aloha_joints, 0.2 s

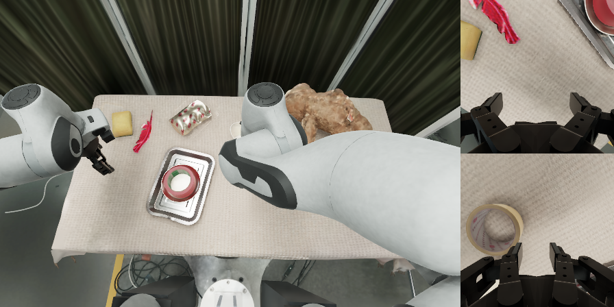R joints 13 11 9 -134 -4 145 101, 478 -60 117, 0 -2 -100, -86 51 0, 36. L joints 12 2 7 -144 0 147 27, 444 403 134, 1 1 -100, -80 -61 -1, 85. Camera 185 -4 837, 39 2 -92, 5 -100 -1
[0.213, 0.042, 0.116, -2.505, -0.001, 2.557, 0.466, 1.00, 0.225, 0.198, 0.151, -2.340, -0.077, 2.523, 1.762, 0.42]

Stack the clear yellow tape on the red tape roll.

[0.223, 0.092, 0.124, -2.449, -0.023, 2.540, 0.457, 1.00, 0.195, 0.246, 0.146, -2.329, -0.067, 2.573, 1.686, 0.42]
